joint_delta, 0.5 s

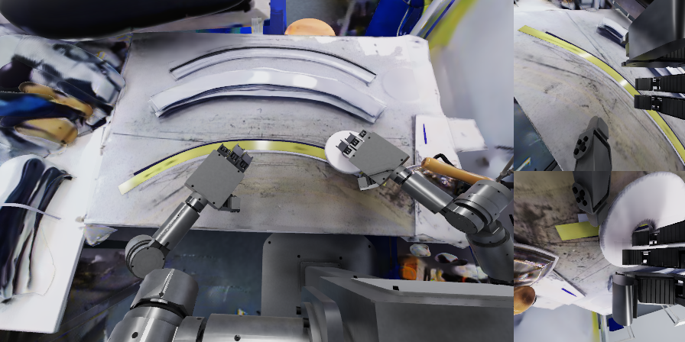R joints -100 110 -145 112 152 46 -32, 402 -38 76, 22 -32 -92, -95 -30 -13, 43, tips -58 -61 140, -73 -123 140, -38 -115 122, -6 -90 62. L joints -48 -79 -150 145 -111 -63 -104, 316 363 122, 6 14 -99, 99 -14 4, 62, tips -57 76 133, -69 145 128, -47 171 130, -11 105 32. Camera 124 260 747, 33 3 -94, 4 -100 -2

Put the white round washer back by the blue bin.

R573527601454429505585497t500500500i500500500m500500500r500500500 L500500500500500500500503t500500500i500499500m500500500r500500500
